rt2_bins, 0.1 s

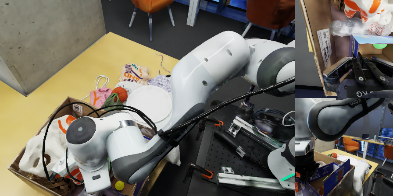R 608 373 246, 0 1 -100, -5 -100 -1, 10. Camera 371 536 1010, 26 -57 -78, -91 -41 0

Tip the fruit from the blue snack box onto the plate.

0 128 128 128 128 128 128 255
